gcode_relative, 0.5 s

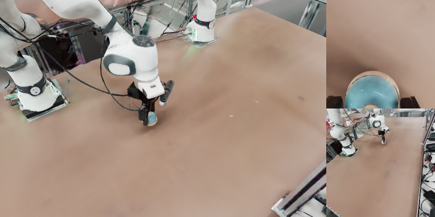R 409 345 58, 1 1 -100, 60 -80 0, 59. Camera 964 18 796, -55 40 -73, 59 81 0

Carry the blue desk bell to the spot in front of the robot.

G91 G1 X-2.2 Y-71.7 Z2.7 A-0.1 B0.0 C-6.7 S18.8
